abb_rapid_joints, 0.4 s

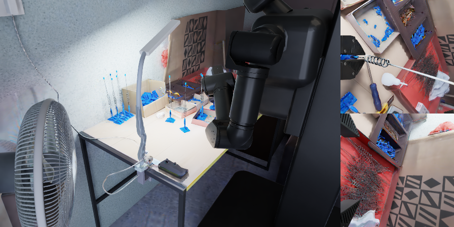R joints 26 -21 -51 -133 -9 52 63, 374 -457 150, 76 31 -58, 37 -93 -1, 108. L joints -3 13 -47 -134 29 72 22, 298 -148 57, 49 -57 -66, -73 -68 5, 8. Camera -230 981 626, 51 -72 -47, -81 -59 1
T_ROB_R: MoveAbsJ [26.5,-21.1,-50.5,-132.7,-9.3,51.8,62.7], vmax, fine, tool0;
T_ROB_R: g_MoveTo 107.8;
T_ROB_L: MoveAbsJ [-2.9,13.3,-46.9,-133.9,29.2,72.5,21.9], vmax, fine, tool0;
T_ROB_L: g_MoveTo 7.9;

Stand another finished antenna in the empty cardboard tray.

T_ROB_L: MoveAbsJ [0.6,23.2,-39.4,-148.4,39.5,76.0,22.7], vmax, fine, tool0;
T_ROB_L: g_MoveTo 0.0;
